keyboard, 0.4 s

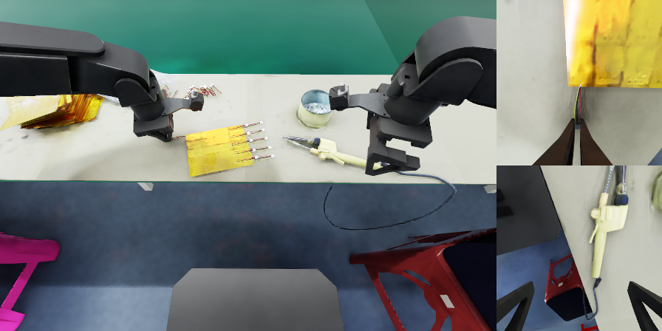R 221 320 225, 0 100 0, 28 0 96, 99. L -189 409 315, 3 100 3, 23 2 -97, 5. Base. Camera 426, 0 86 50, 100 0 0

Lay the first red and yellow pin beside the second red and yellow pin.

L> z15
